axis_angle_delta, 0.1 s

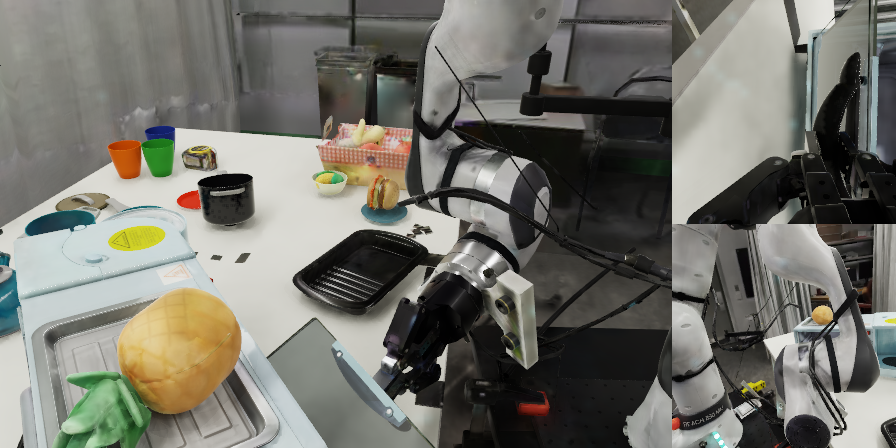R 345 -10 77, 59 75 -30, 25 18 95, 19. Camera 374 464 520, 4 -89 -45, -100 -5 0

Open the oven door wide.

position: 0.0 0.1 -0.6; rotation: 0.61 0.73 0.31 1.2; gripper: 0.0
